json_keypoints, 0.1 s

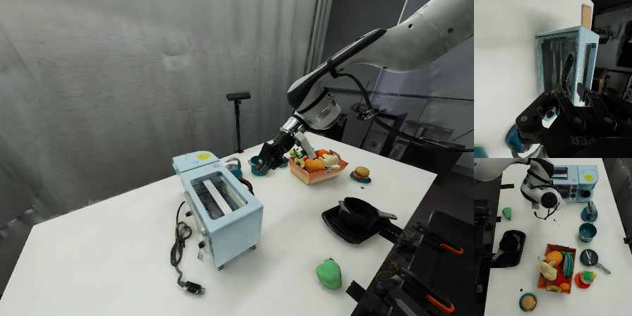R 645 192 228, 7 76 -65, 6 64 76, 37. Camera 284 561 587, 70 -50 -51, -59 -81 -2
{"arm": {"points": [636.9, 101.0, 305.1, 643.0, 174.1, 205.9, 646.4, 210.7, 249.4]}}

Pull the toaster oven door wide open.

{"arm": {"points": [638.5, 100.3, 304.4, 645.3, 173.9, 205.6, 648.5, 210.2, 249.2]}}
